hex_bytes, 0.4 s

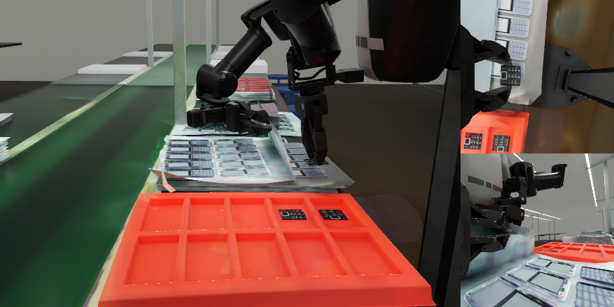R 100 270 1140, 54 -2 -84, 3 100 0, 11. L 211 334 1061, 15 99 3, 18 0 -98, 47. Camera 397, 0 29 96, 100 -1 0

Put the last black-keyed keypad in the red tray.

800800800800800800FFF6E1CB274A7867AA8BE9B9
